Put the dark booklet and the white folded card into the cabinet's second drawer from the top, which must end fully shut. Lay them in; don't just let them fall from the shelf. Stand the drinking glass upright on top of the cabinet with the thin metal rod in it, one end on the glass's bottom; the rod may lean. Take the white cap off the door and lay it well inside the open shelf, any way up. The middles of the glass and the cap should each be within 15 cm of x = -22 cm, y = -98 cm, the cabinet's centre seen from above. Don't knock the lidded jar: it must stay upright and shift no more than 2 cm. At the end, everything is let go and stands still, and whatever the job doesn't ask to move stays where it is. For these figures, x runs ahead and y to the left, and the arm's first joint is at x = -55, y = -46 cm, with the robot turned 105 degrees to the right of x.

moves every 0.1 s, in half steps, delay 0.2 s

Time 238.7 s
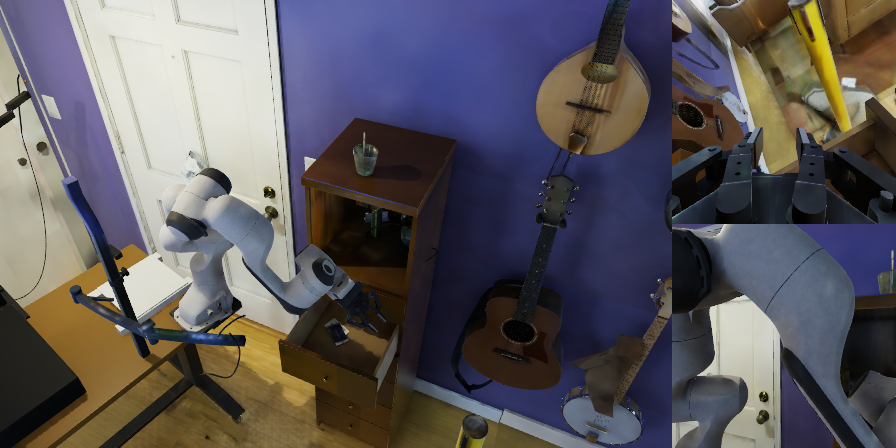C540 R534815504573563472436546438031e405713523

R489420600526460495500
R487434606526464497500
R493436605524466497500
R496442613524468495500
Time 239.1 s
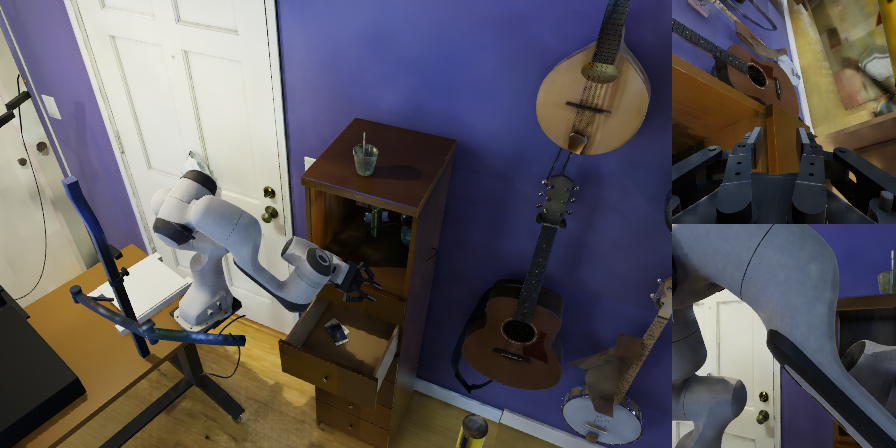C540 R532797526579561511461563433031e398714519

R496450613528468495500
R497458605526470495500
R498466595522474498500
R499474579516480500500
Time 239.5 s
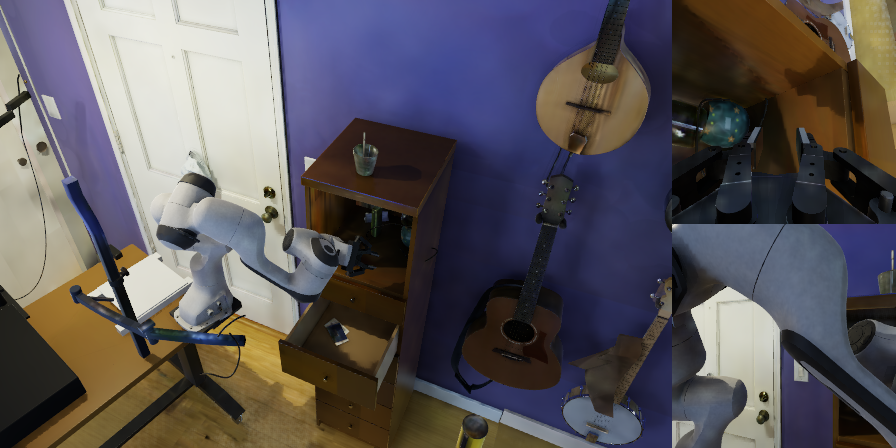C540 R532785549575553539478576438031e400716517

R497476569514482500500
R495486545512488501500
R495490531508490499500
R496498515
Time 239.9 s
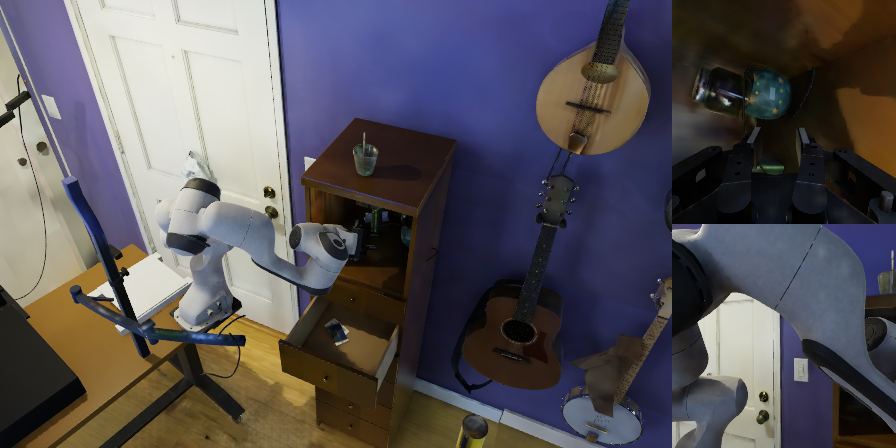C540 R532780562570549552486581444031e403718515

R497500508
hold
R496502500
R496502502
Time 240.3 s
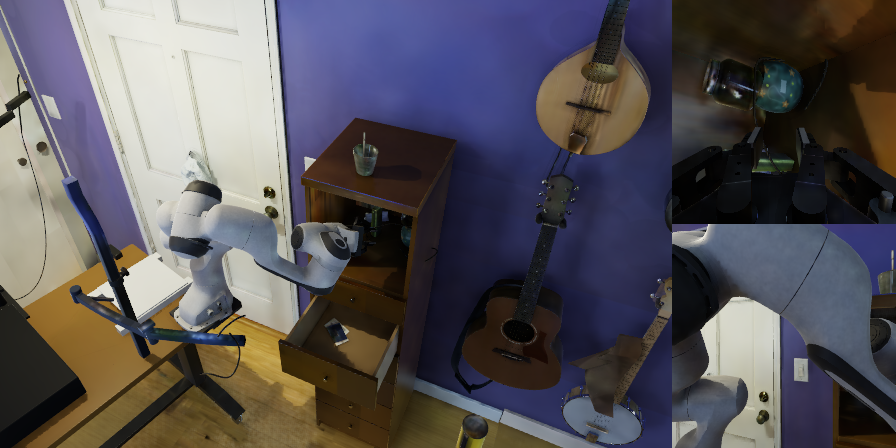C540 R531779565569547555488583445031e405719514

R496502502
hold
hold
hold
hold
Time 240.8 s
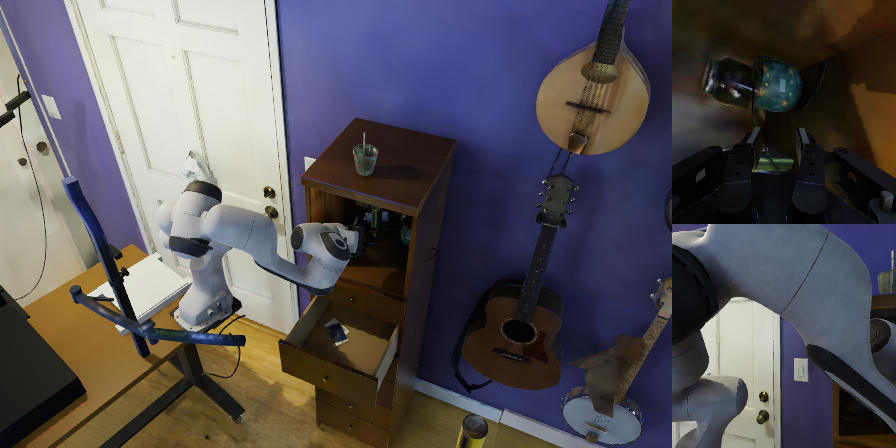C540 R531780565569547555488583445031e405720514

R496504523502496502500
R493510545506492501500
R488516578508484501500
R486520590508480499500
R484520592508478501500
R486520592506478501500
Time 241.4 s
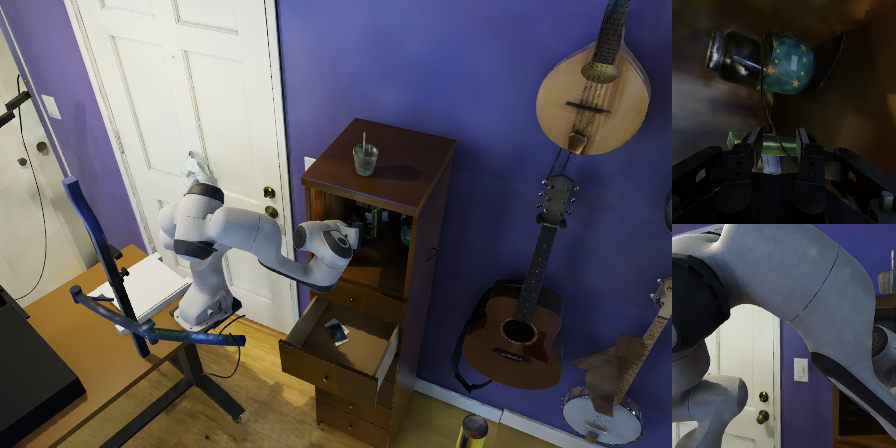C540 R528782576563545563491585448031e408721513

R491516583504480502500e546530495
R496516575504484502500e544530497
R503516560502488502500
R502516556500488500500
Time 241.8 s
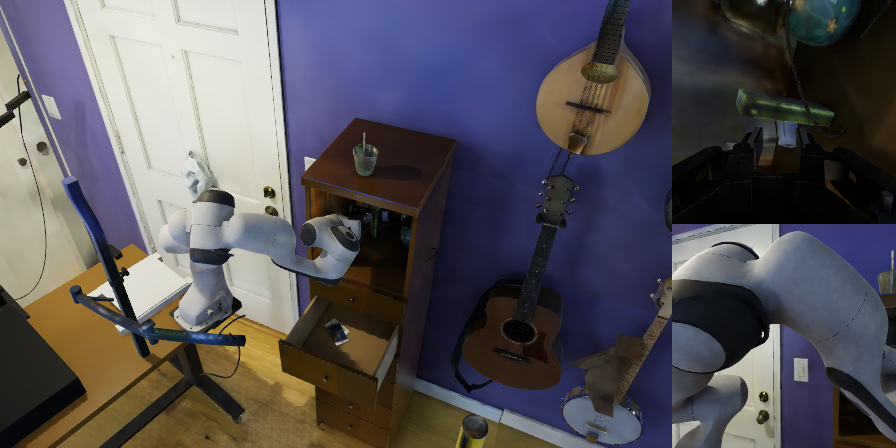C540 R525786595552543573498587450031e416726513

R506520558494490501500
R512522555492490501500
R516528551488492501500
R517528546486492502500
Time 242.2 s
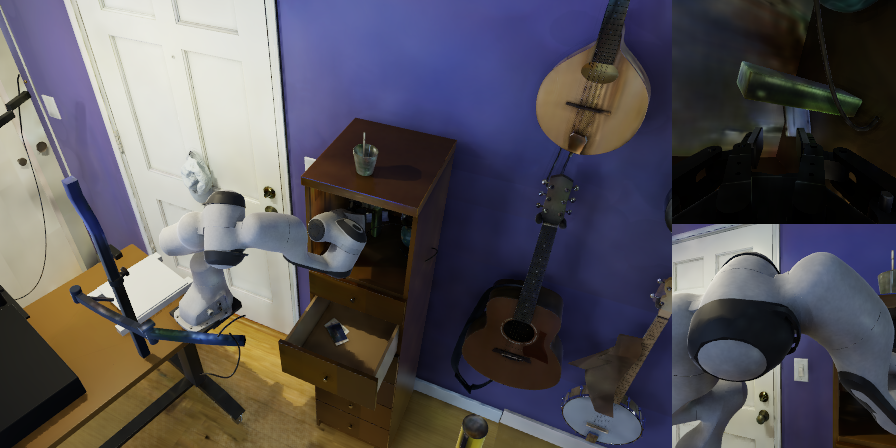C540 R525789607546545577502586449031e424728516

R514524535486494502500
R509518527488496501500
R505510511494498501500
R502504500
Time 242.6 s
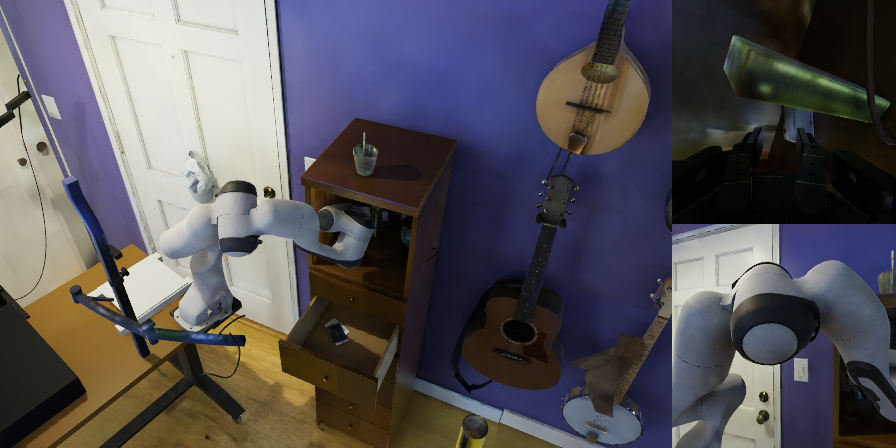C540 R527794616542552575504581441031e431726524

R502502496
hold
hold
hold
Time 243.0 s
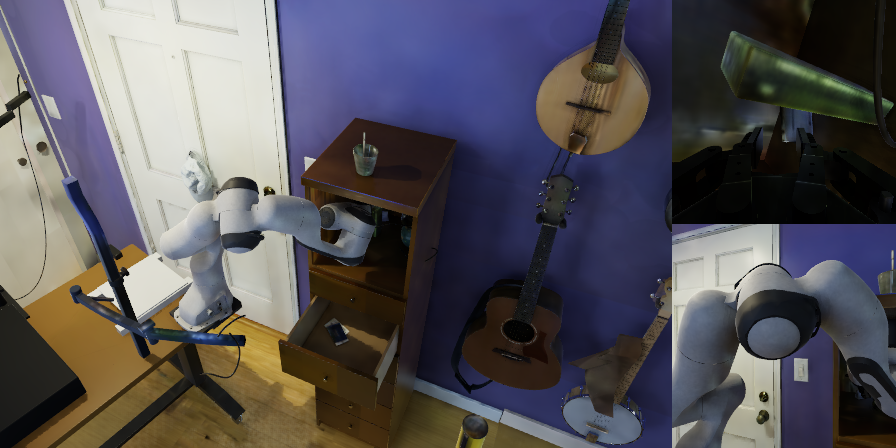C540 R528795617541553574504580440031e432726527

hold
hold
hold
hold
R500504504495496492500
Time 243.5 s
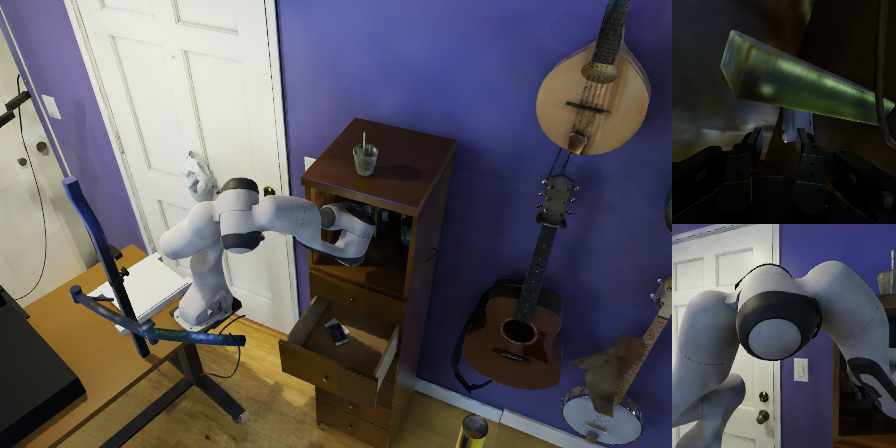C540 R528795617541553574505580440031e432726527

R501508508490490485500
R501508512486488481500
R503510512486486481500
R503504508491492489500
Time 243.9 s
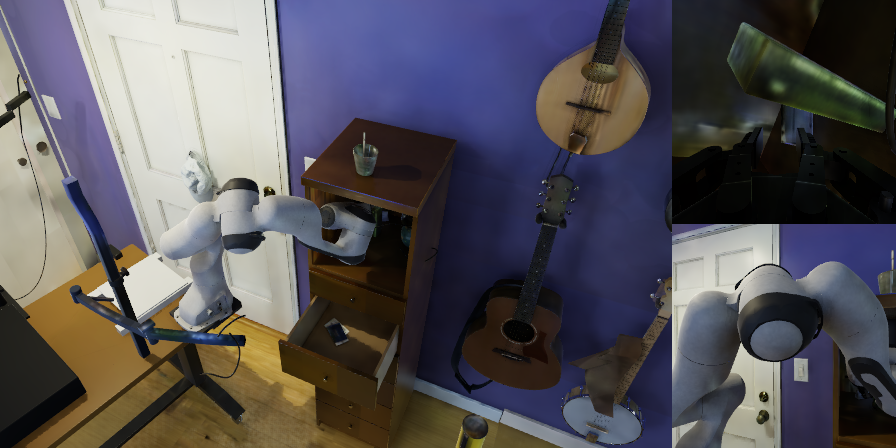C540 R528796618542554573513576437031e433726527

R503506506493494491500
R502510504491492489500
R503510506493492491500
R503510508495494492500
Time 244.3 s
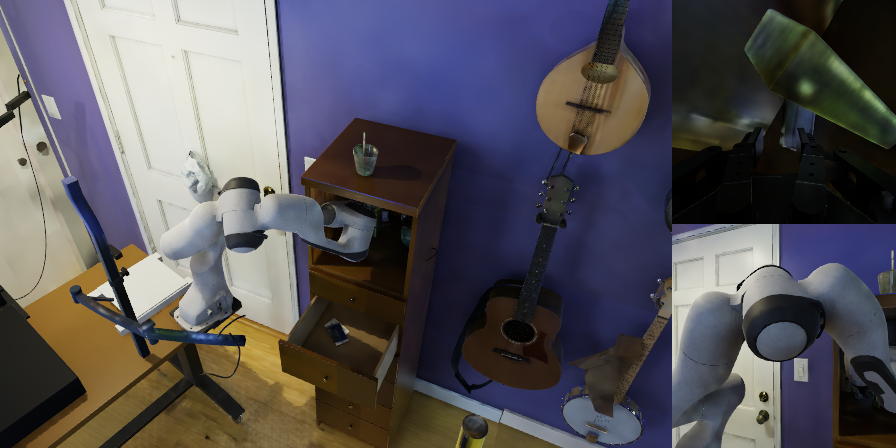C540 R529798620542555572524569432031e434726528

R506512503495496492500e505496511
R504512502495496494500e504494514
R502512504
R500512504
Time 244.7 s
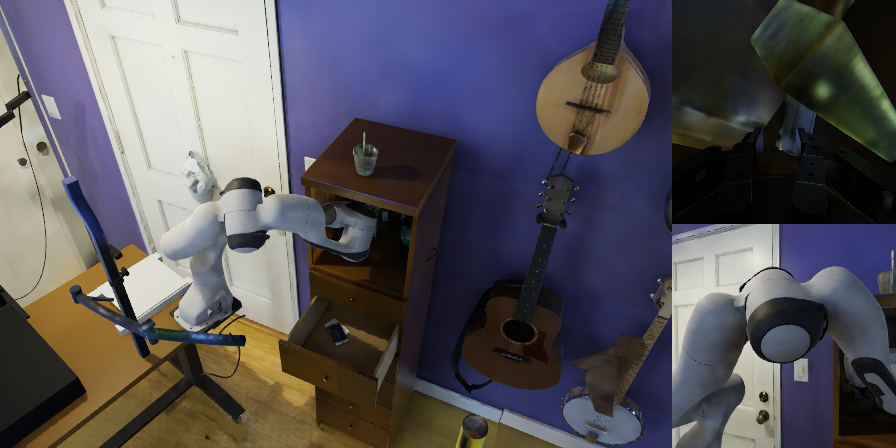C540 R530799621542556572531565431031e435727529

R504508502
R504512502
R504510504
R504510504
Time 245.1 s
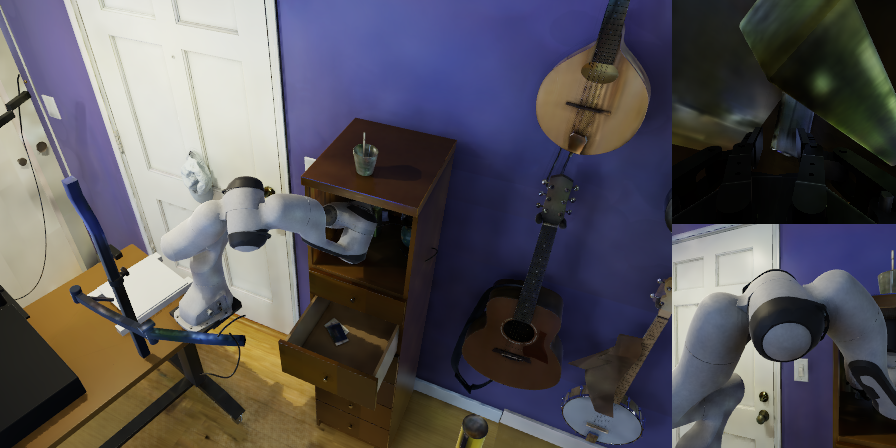C540 R530802622542556571532565431031e436727530

R504508504
R502506500
R500504498
hold
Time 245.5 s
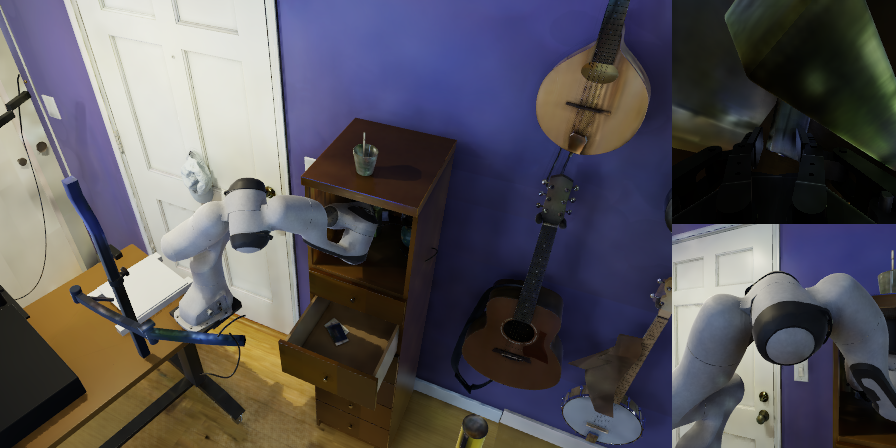C540 R531803623542556571532565431031e437728530

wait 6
R500500502
R500500504
R502498504500500498492
R503498506498500498492
R503496506500500500490
hold
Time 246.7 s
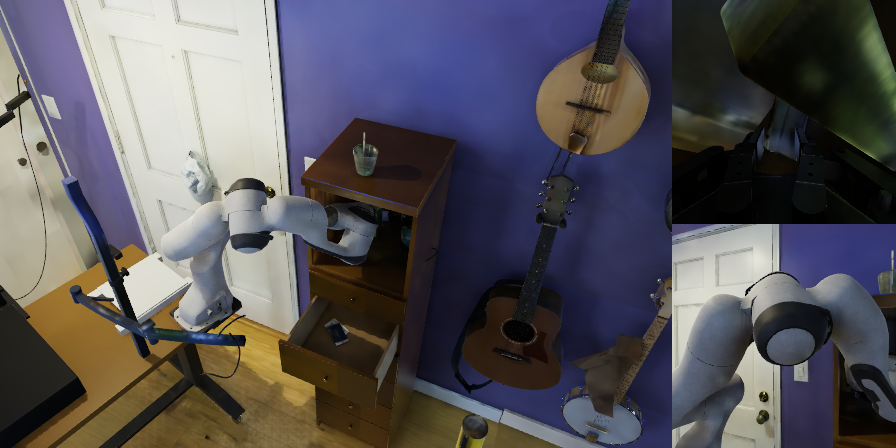C540 R531803623542556571533564431026e437728530

R502498504500500500492
R503496506500500500494
R503494508500500500493
R505494508500500500493
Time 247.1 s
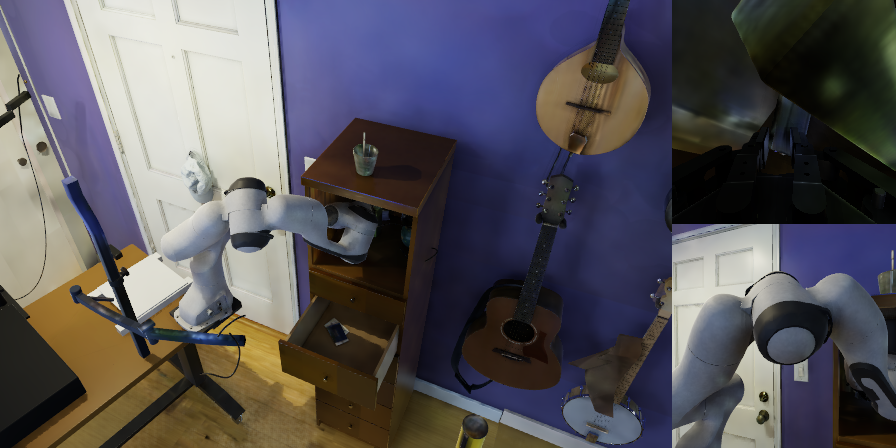C540 R531803624542556571533564431019e438728530

R505492506498500500492
R505492506
R500490504500500500488
R500492500
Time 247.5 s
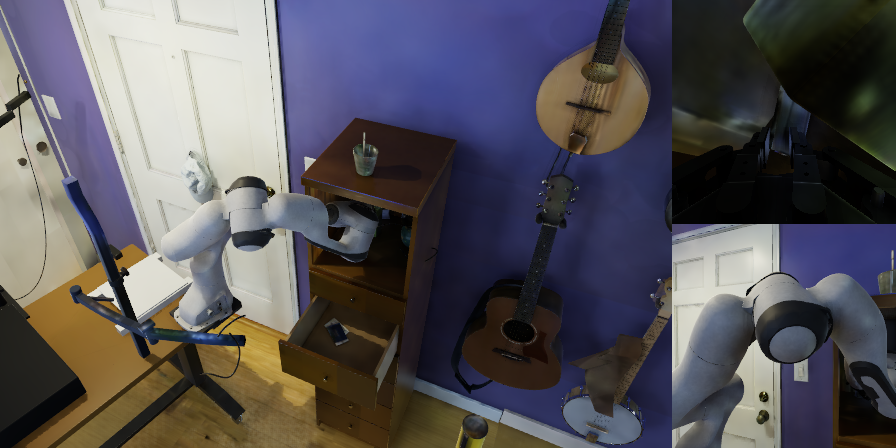C540 R531802625542556571533564430018e438728531

R502496496
R500496498
R500496502
R500496502
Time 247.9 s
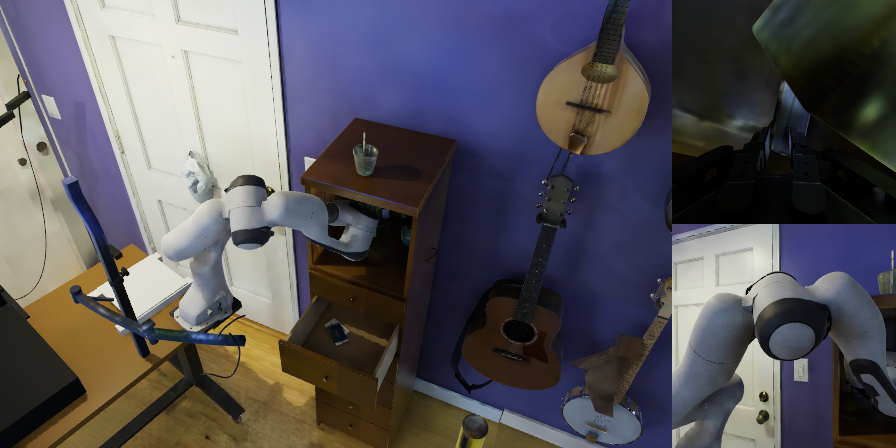C540 R531802625542556571533564430018e438727532

R500496502
R500496502
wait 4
R498496498
R496494496
R491492495502500502490
R485492494
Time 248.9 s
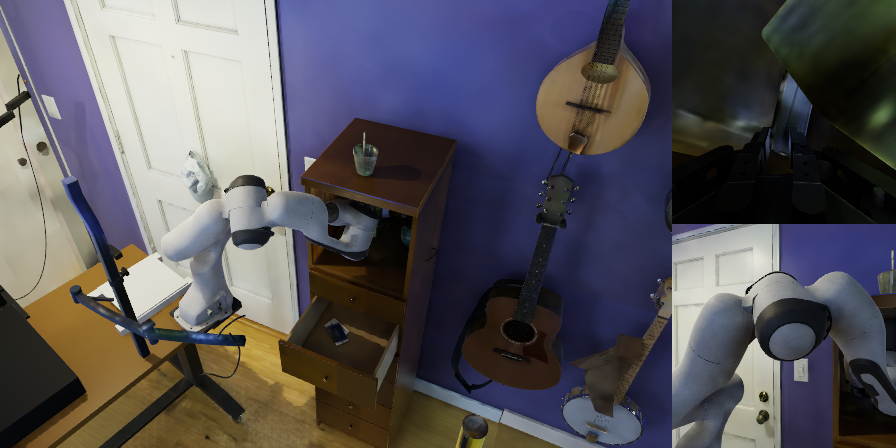C540 R531801625542556572533564431018e437727532

R485492490504498500490
R485492488
R486494483504498500490
R488498485504498502490
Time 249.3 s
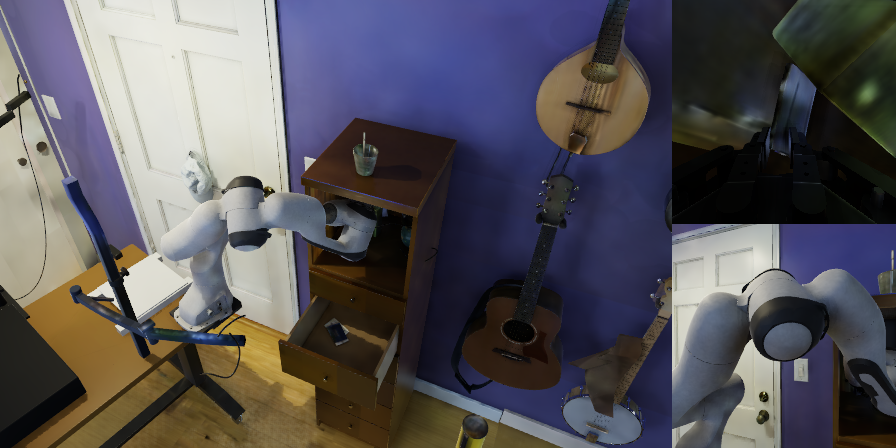C540 R529799624541554573533566432018e436727530

R491498489
R493500491
R496500496
hold
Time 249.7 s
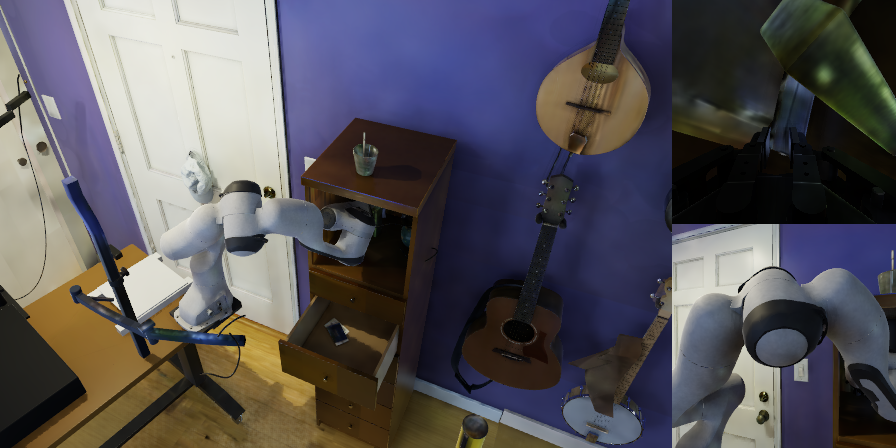C540 R527798621540553575534568434018e434728526

hold
hold
R498482496510500501490
R497462494520500500490
R496434486532500499490
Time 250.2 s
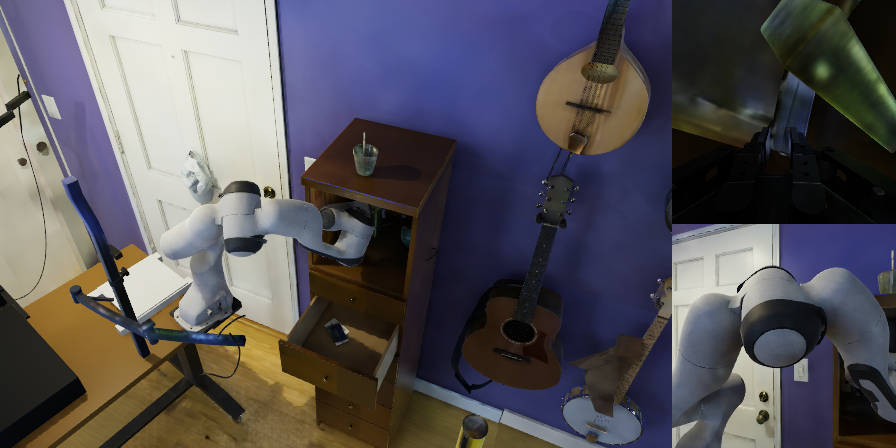C540 R527797621540552576533569436017e433730523

R494422485534502496490
R494416485529502493490
R496420484523504489490
R499432474515504490490
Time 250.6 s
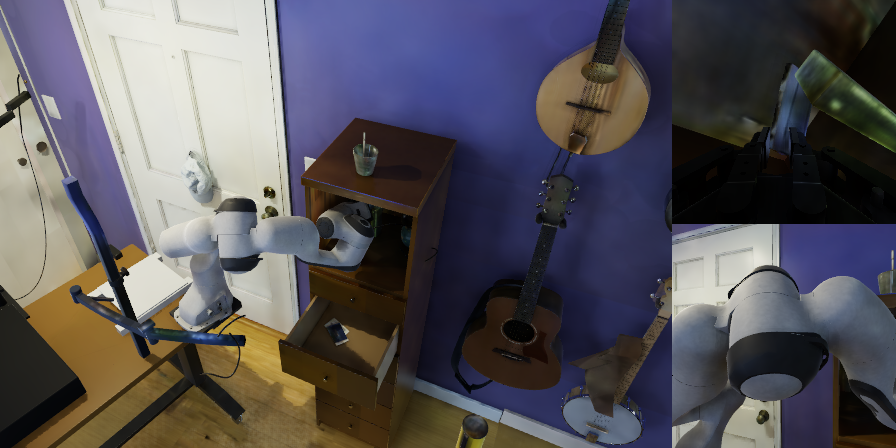C540 R526781617542532585535581452017e430736514

R500440466511504489490
R499452452505508489490
R498454444505510489490
R494474426499514494490
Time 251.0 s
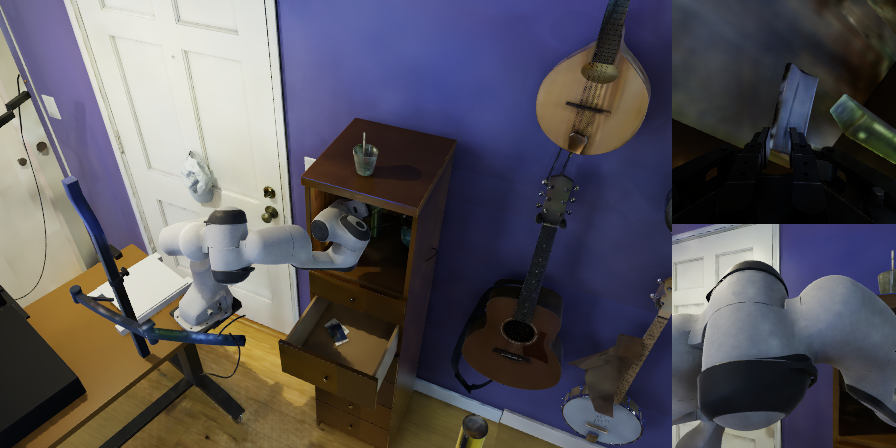C540 R527768610547522586540581458017e423738507

R492486412496516496490
R491504402488520501490
R489514401484520504490
R491528400483522508490e434464505
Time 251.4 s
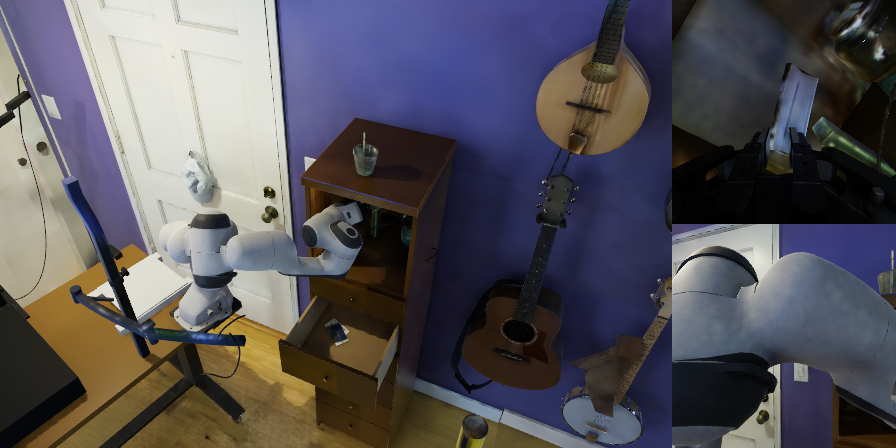C540 R526764595556521580538579453017e413736503

R493532402485522508490e443468508
R495540402485524510490
R492542404483524512490
R490546405483522514490
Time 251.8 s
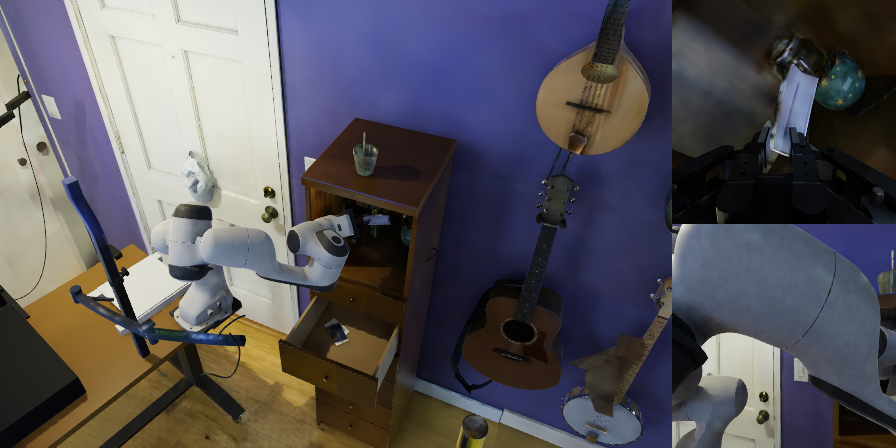C540 R525770574566532567526575439017e401729504

R488544405485522514490
R482550407488522515490
R478552408488522515490
R478558410488522515490
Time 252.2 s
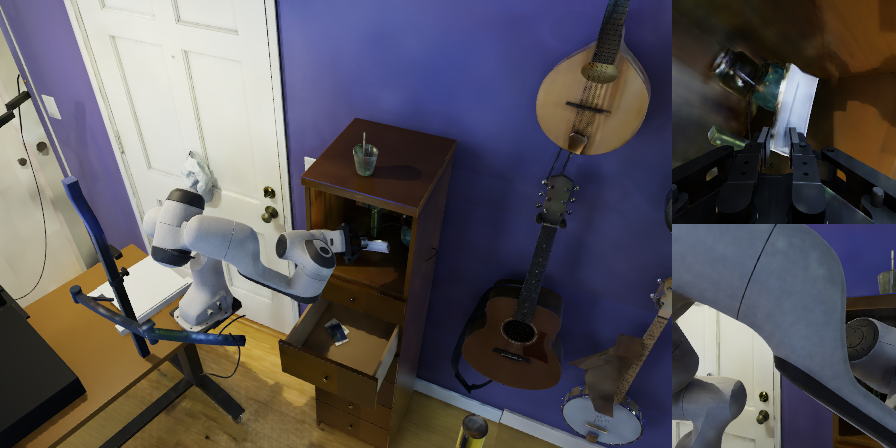C540 R523779553573545551508569428017e393721509

R482560413490524515490
R483570419490524517490
R484576423488524519490
R485584435488526519490
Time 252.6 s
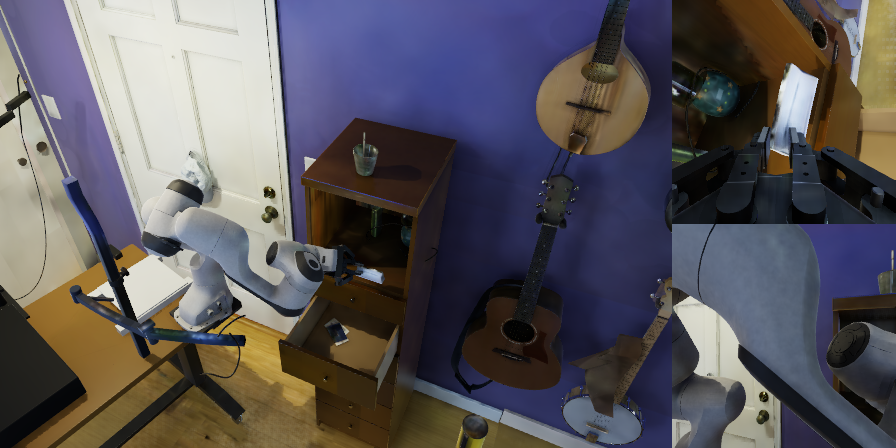C540 R518792532575558533486562423017e390717514

R488588445490526519490
R484600460492524519490
R484604464492524517490
R485606477492524517490
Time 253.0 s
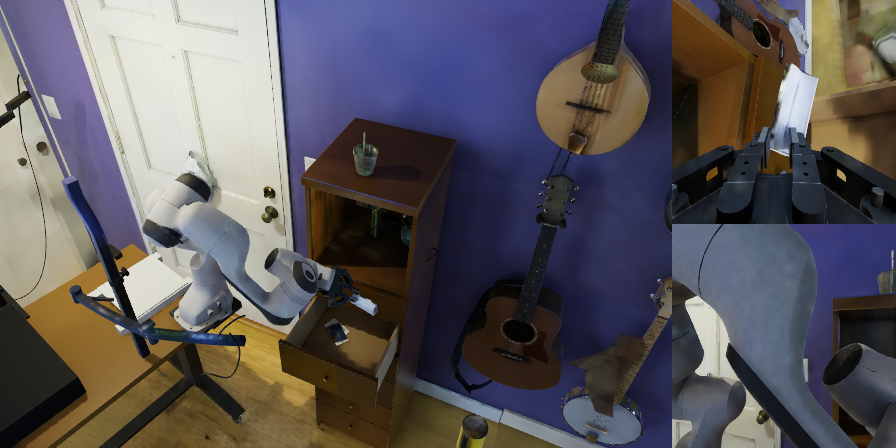C540 R516808521571568517466554423017e393714517

R484610486494522517490
R487608491494520517490
R487606491494520515490
R486608498494520515490e527534469
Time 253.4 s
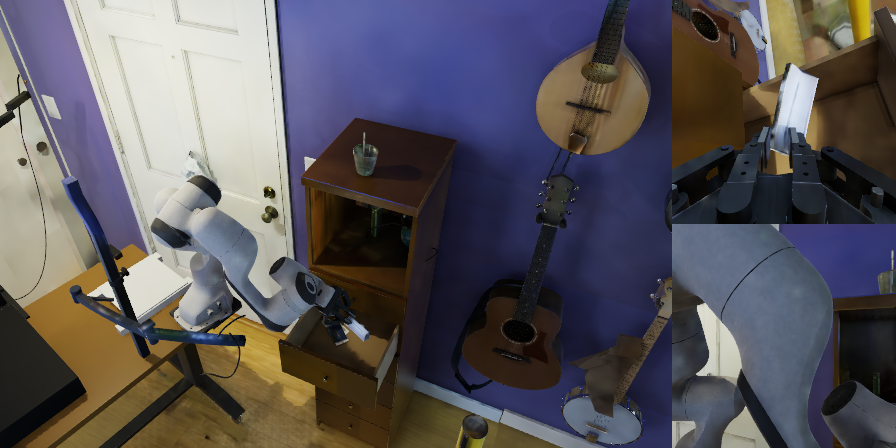C540 R512832516563578500446544428017e400717516

R486606500494518515490e520544458
R486592500496514515490
R490578499497512510490
R500548500497508506490
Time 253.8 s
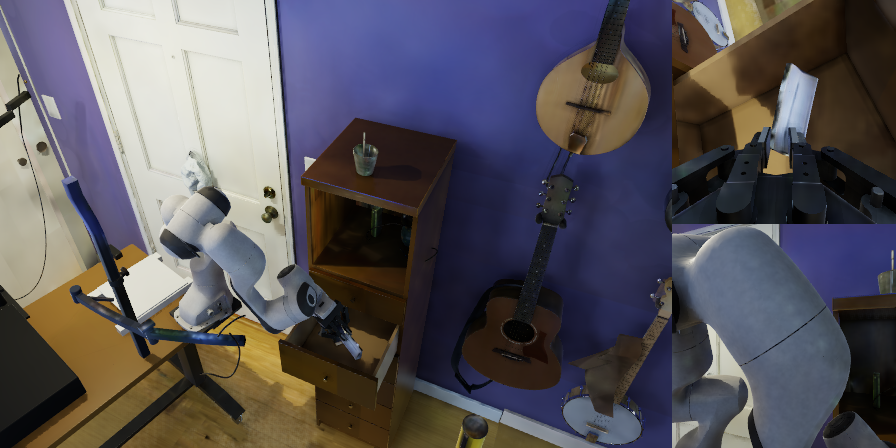C540 R509851516555583491434536434017e405722512

R498538500498506504490
R498520498
R500506496
hold
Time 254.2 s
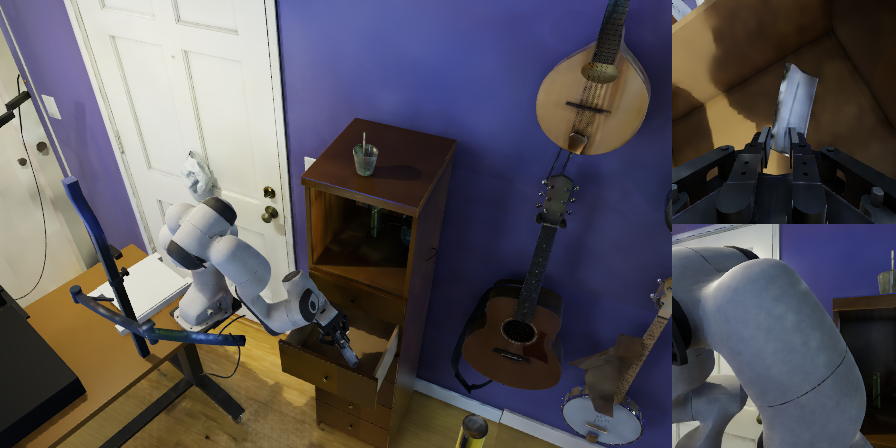C540 R508861516550585487429532437017e409727508

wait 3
R500506498496498502490
R500514500494494503490
R500526500490492505490
R500532502490490505490
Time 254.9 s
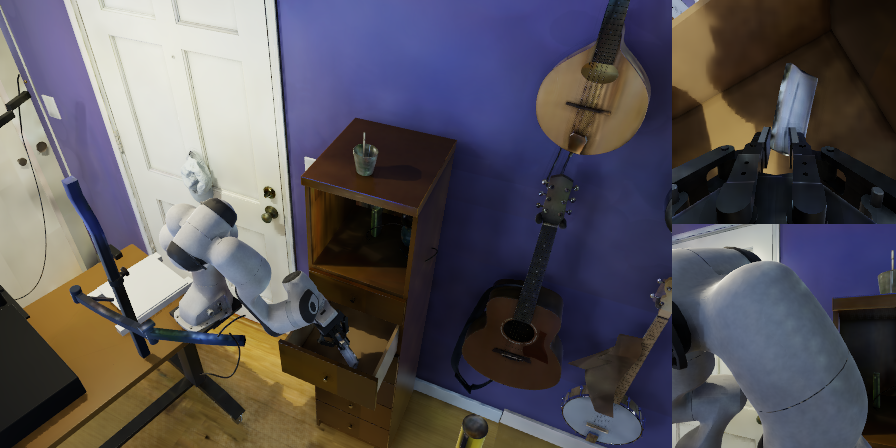C540 R508862516550586486430530435016e410728508

R500536500490488505490
R502536500490486505490
R502532498490488505490
R502528500492490503490
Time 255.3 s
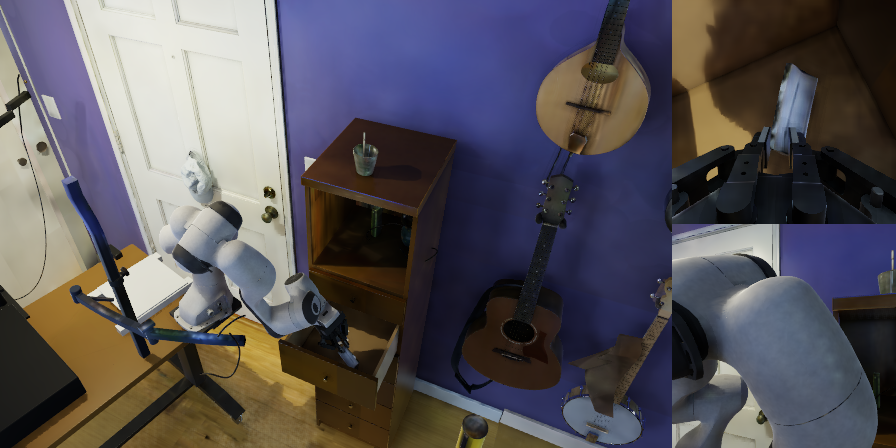C540 R508868516548586484435523428016e413730507

R502522502494494503490e505518489
R500518498496496502490
R500512498
R500506500498498500490
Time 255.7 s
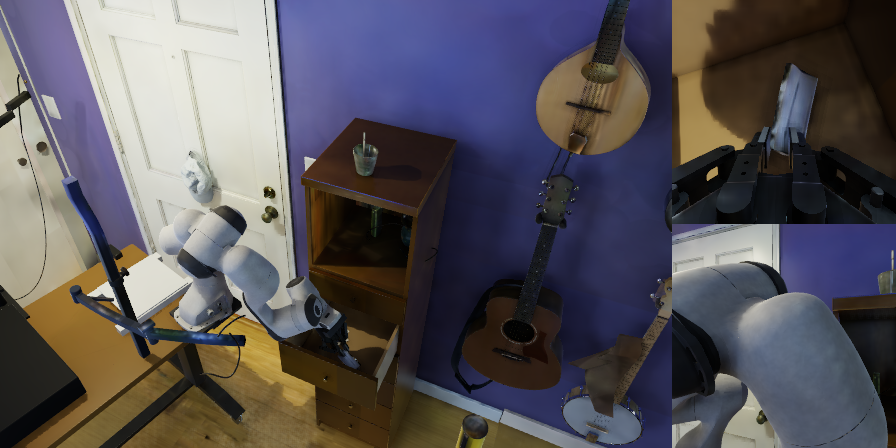C540 R508873516547586482439518423016e415733506

R500504500
R500504500
R500504500500500500522
R500502500500500500522
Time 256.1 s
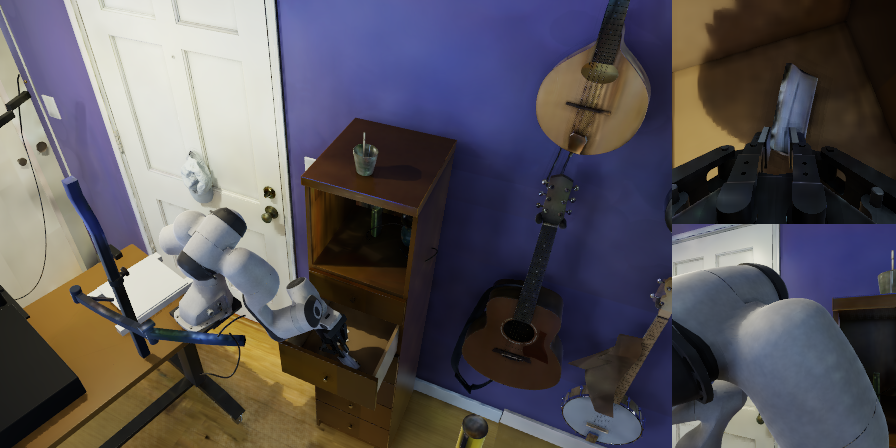C540 R508873516547586482440517422016e415734505

R500502500500500500522
R502502500500500500512
hold
hold
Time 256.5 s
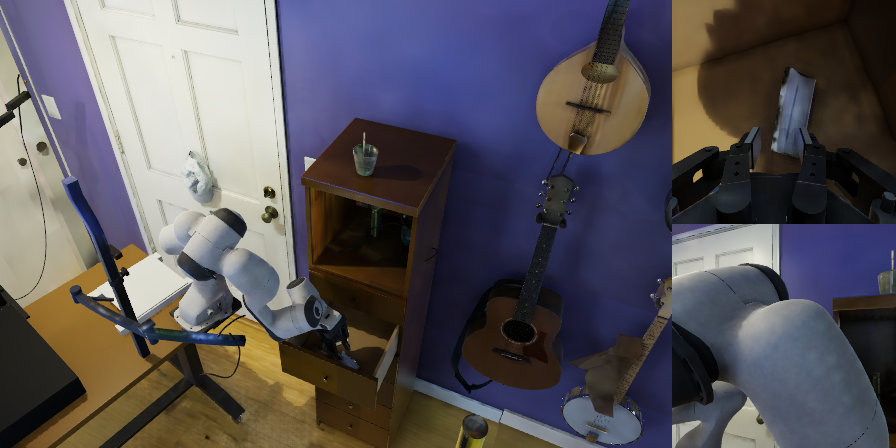C540 R508874516547586482440517422037e416734505

hold
hold
R497480494492500503500
R497458488485500506500
R502432468473502511462
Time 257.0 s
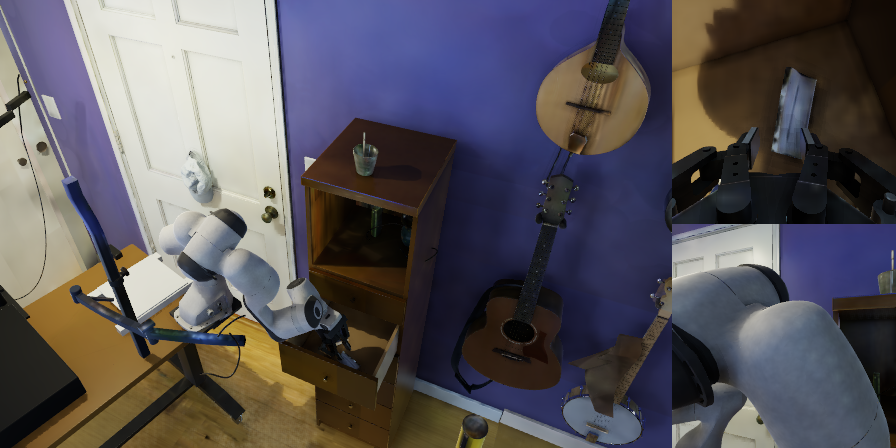C540 R508874516547586482440516422038e416733506

R509422451468504516462
R519430438468502522466
R524440439473500525475e505468546
R523450451483492526485e497482525
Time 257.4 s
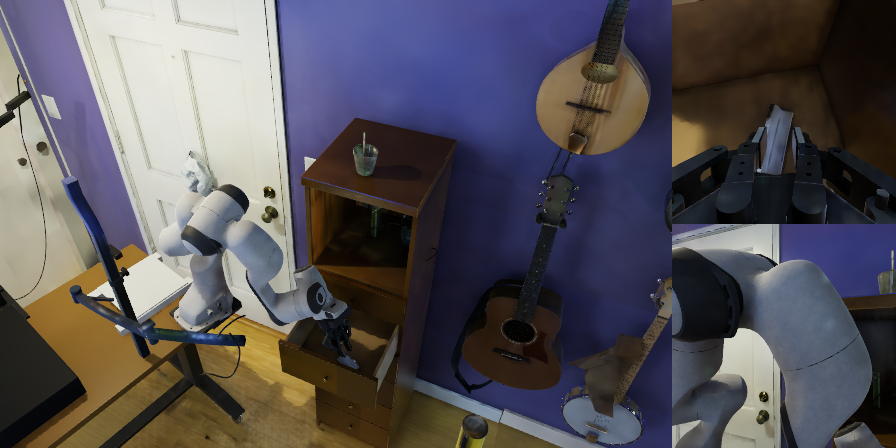C540 R510860508540584464439496421020e417722518

R520452466491484527495
R514452480499478524500
R511452487500476522500
R501458492506472519500
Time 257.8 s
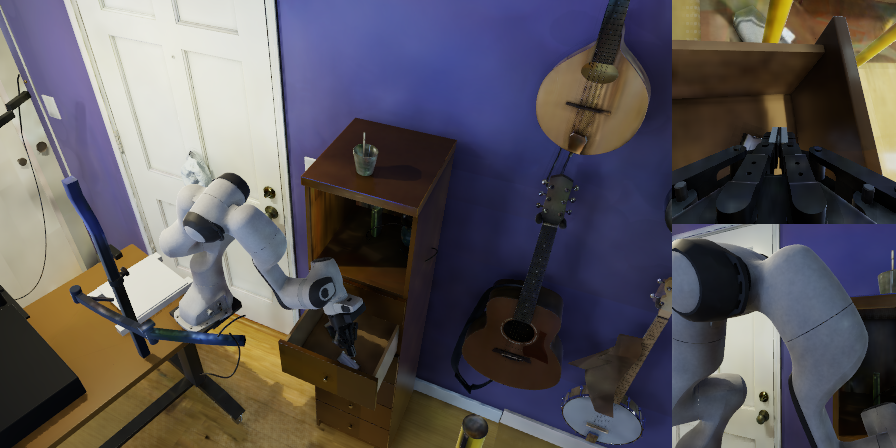C540 R515850499528586457449475418002e417717525

R493460489508472517499
R480462484509472513499
R472466485509472511499
R462470480513472509499
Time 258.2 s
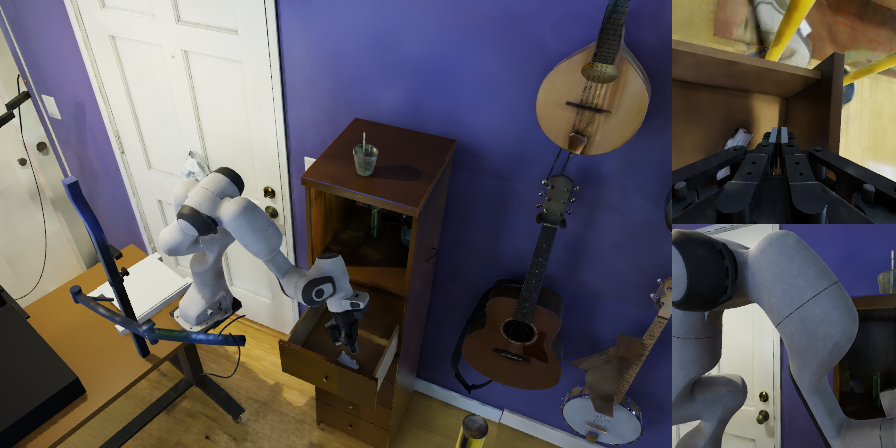C540 R515840495524591465473472408002e411713527

R455470473513474509499
R442478468513476505499
R436482471510476503499e432492489
R430492471510476501499e428498482
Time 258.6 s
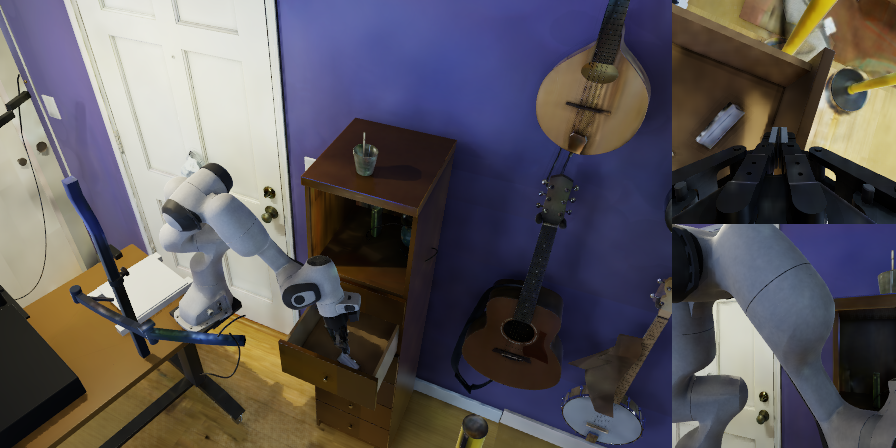C540 R507835490524594476490478403002e403710527

R426498468510478501499
R422512470512478497499
R421518474511476495499
R424532482513474491499
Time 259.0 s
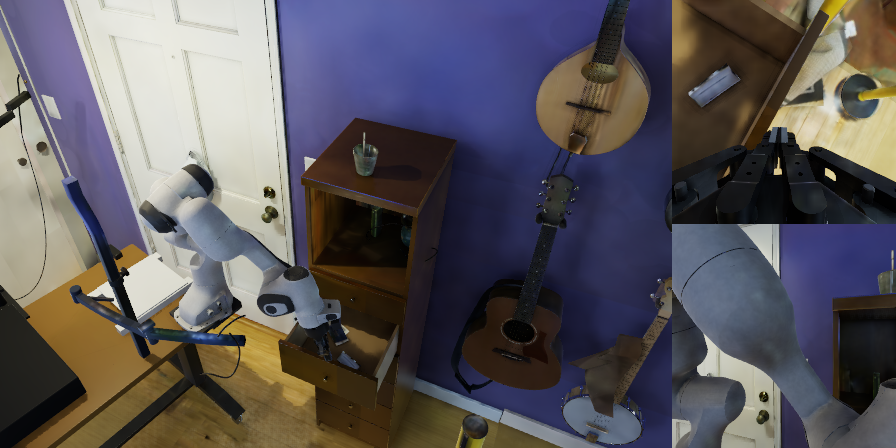C540 R493834483526595486507484402002e389710524

R432542487513474491499
R462552506513474493499
R486554516513474495499
R515544525512478497499e480560446
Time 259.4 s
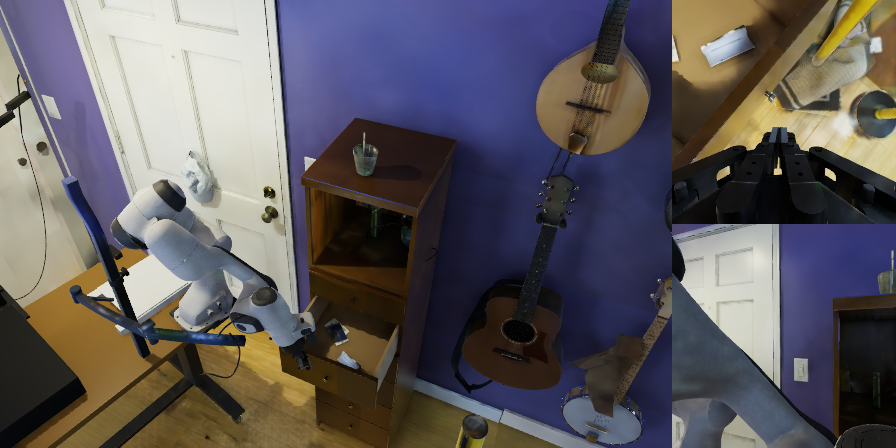C540 R477843480533594502527492404002e371719513

R522534520510482499499e495550456
R522516522504490500499
R517506528
R514498533
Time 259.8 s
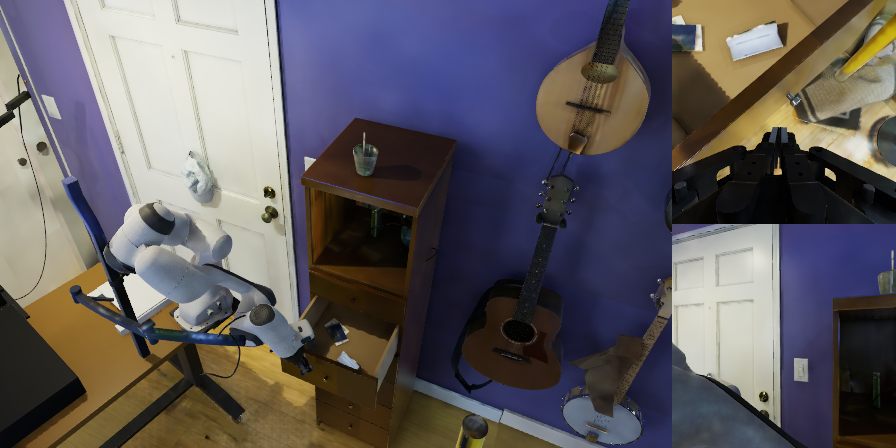C540 R480851485534593513539499408002e368728505

R512498533
R518498540502494496499
R526500553503488490499
R532498569506482485499
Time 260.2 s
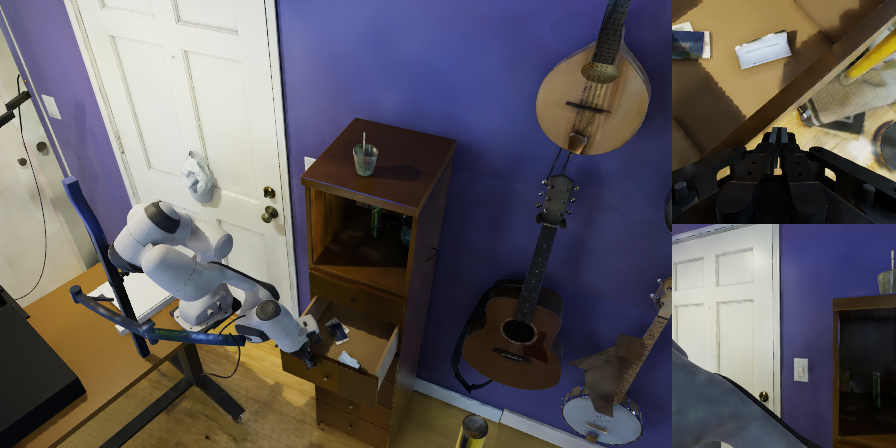C540 R483850490534593513540498408002e371728504

R534498575506480485499
R537498580508476485499
R540498586508476483499e497548468
R540498588510476483499
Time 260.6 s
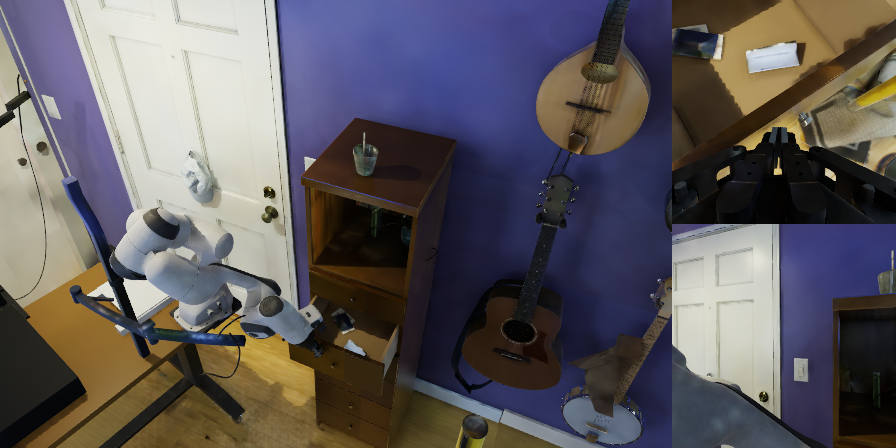C540 R490850505540589522554496416002e371733500

R538498586510476483499
R535498581510476485499
R535498579509478487499
R532498569509482489499
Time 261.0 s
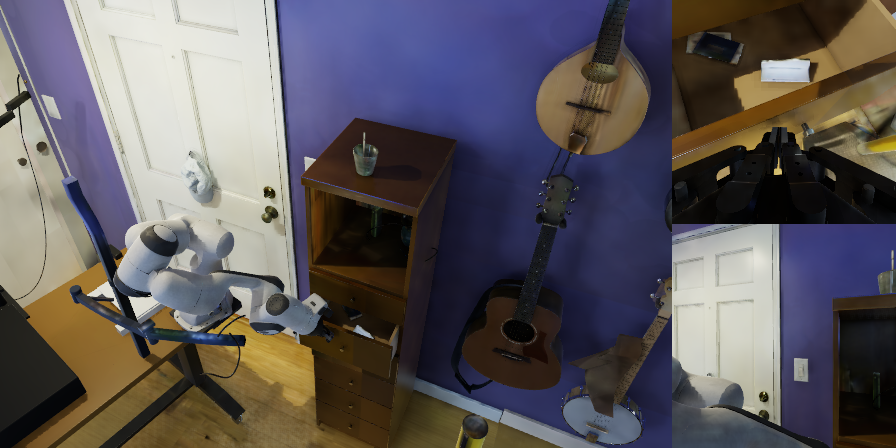C540 R497850520545583533566495425002e372742495

R527500561509484491499
R521500548505490493499
R519500542
R513498531
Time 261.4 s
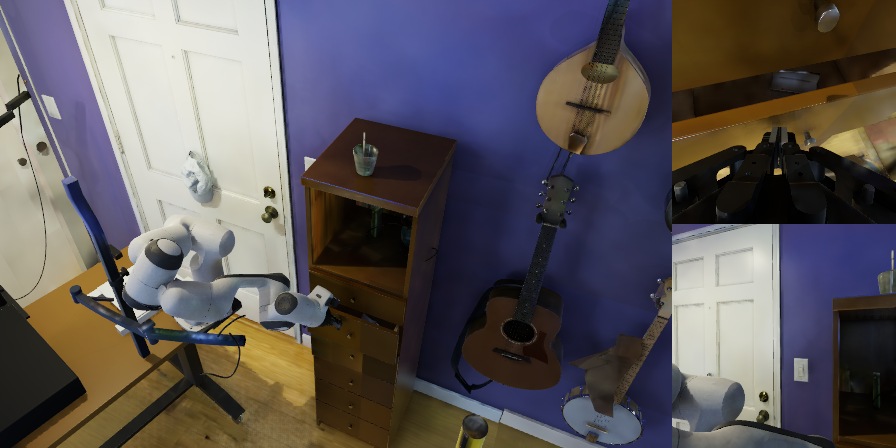C540 R503850533546577544574494433002e376749490

R511498525
R506498515
R503498508
R502498504
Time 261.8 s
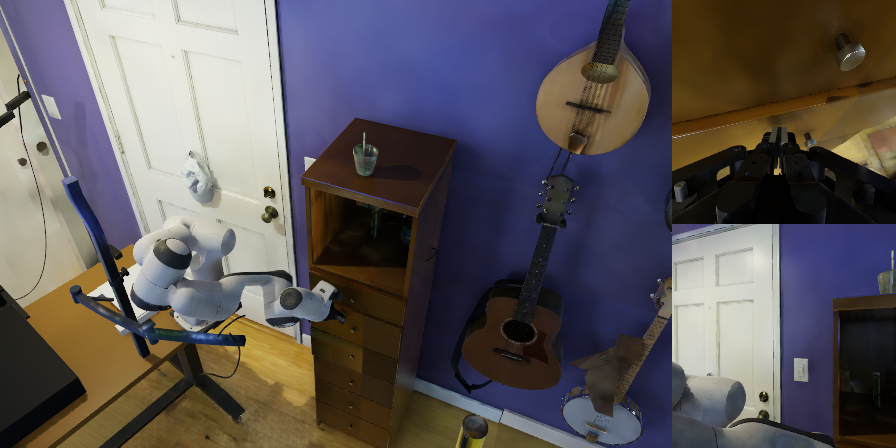C540 R505850539546577544575494434002e381749490

R502498504
R502498504
hold
hold
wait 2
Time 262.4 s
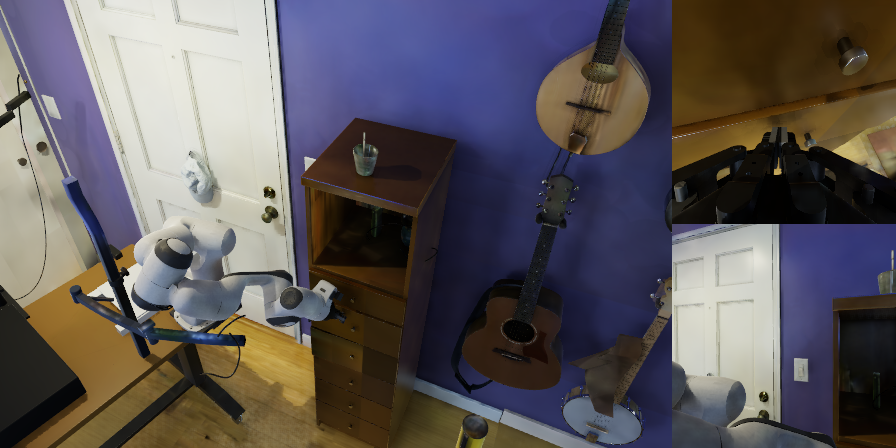C540 R506850540546577544575494434002e381749490

R500500504
R503500506
R503500508
R503500508
